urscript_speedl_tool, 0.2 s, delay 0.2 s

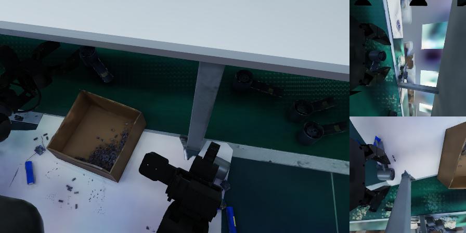R 88 693 201, 21 87 44, 39 -49 78, 82. L -342 641 579, 47 18 86, 88 0 -48, 82. Camera 770, 0 89 45, 100 0 0

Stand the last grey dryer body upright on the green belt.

speedl(in_tool([-0.008, 0.003, 0.053, -0.04, -0.02, 0.02]), a=5) # right
rq_move(62) # right
speedl(in_tool([0.000, 0.000, 0.000, 0.00, 0.00, 0.00]), a=5) # left
rq_move(61) # left
